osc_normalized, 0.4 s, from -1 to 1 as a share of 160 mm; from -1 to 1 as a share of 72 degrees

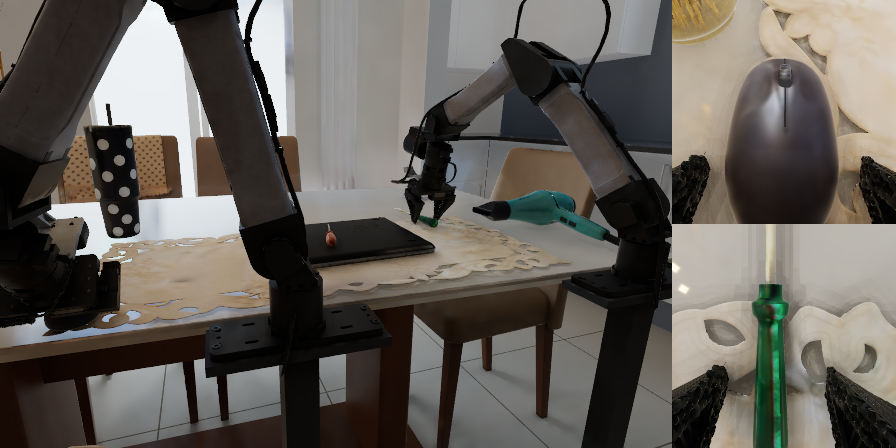R 472 -161 18, 23 0 -97, 5 -100 1, 64. L 146 547 20, 72 1 -70, 3 -100 1, 94. Camera -423 351 268, 92 -28 -26, -29 -96 0

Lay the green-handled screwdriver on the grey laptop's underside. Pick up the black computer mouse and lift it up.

[0.000, 0.000, 0.000, 0.000, 0.000, 0.000, 0.55, 0.004, -0.010, -0.002, -0.003, -0.002, 0.001, -0.09]
